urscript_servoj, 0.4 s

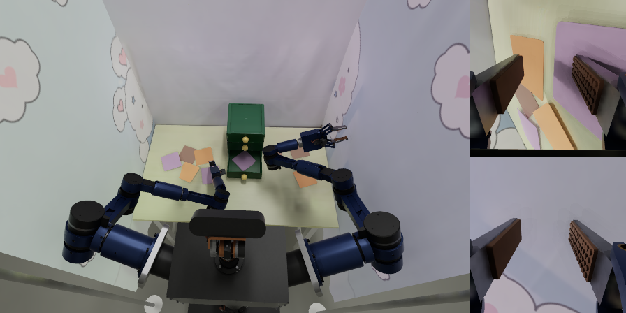R joints 157 -90 38 6 -134 0, 526 -457 342, 12 -95 27, -45 -30 -84, 46. L joints 32 93 -71 -12 88 -31, 510 135 34, 73 25 -63, -60 -19 -77, 46. Camera -187 -29 1282, 52 3 -85, 4 -100 -1
servoj([2.7379, -1.5732, 0.6593, 0.1012, -2.3339, 0.0048]) # right
rq_move(100) # right
servoj([0.5553, 1.6233, -1.2428, -0.2130, 1.5305, -0.5435]) # left
rq_move(101) # left

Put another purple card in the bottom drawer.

rq_move(103) # right
servoj([0.5635, 1.6725, -1.2367, -0.2390, 1.6196, -0.6153]) # left
rq_move(102) # left
